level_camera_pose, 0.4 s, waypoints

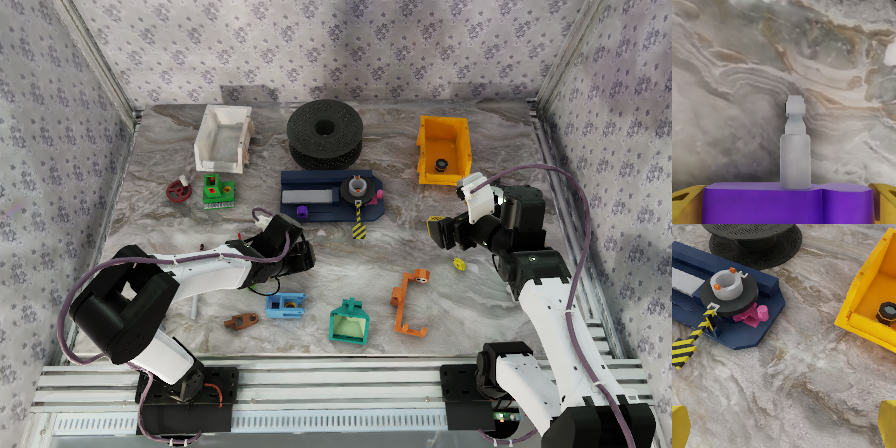R 218 753 453, -42 53 73, 87 1 49, 79. L -115 924 434, 20 86 46, 95 -28 11, 62. Camera 947, -1 87 49, 100 1 0
R554688363458553573587501549079 L471731359520586546595472511062

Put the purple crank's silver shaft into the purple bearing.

R554688363458553573587501549080 L474725362532577555590458506050
